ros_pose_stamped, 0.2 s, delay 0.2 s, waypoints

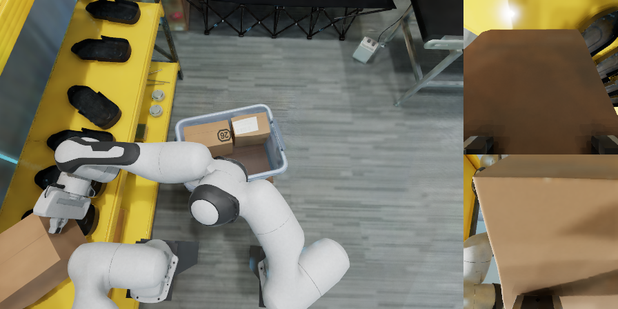R 81 474 342, -99 15 -4, 5 3 -100, 0. L -104 690 356, 54 -54 -65, 74 68 4, 70. Camera 72 -49 1120, 33 2 -94, 6 -100 0
right_pose: {position: {x: 0.0806, y: 0.4740, z: 0.3418}, orientation: {x: -0.539, y: -0.480, z: 0.440, w: 0.535}}
right_gripper: {position: 0.0000}
left_pose: {position: {x: -0.1038, y: 0.6899, z: 0.3559}, orientation: {x: 0.373, y: 0.827, z: -0.151, w: 0.393}}
left_gripper: {position: 0.0700}

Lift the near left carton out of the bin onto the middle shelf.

right_pose: {position: {x: 0.0222, y: 0.5062, z: 0.3252}, orientation: {x: -0.558, y: -0.399, z: 0.456, w: 0.567}}
left_pose: {position: {x: -0.1160, y: 0.7362, z: 0.3353}, orientation: {x: 0.445, y: 0.793, z: -0.191, w: 0.371}}
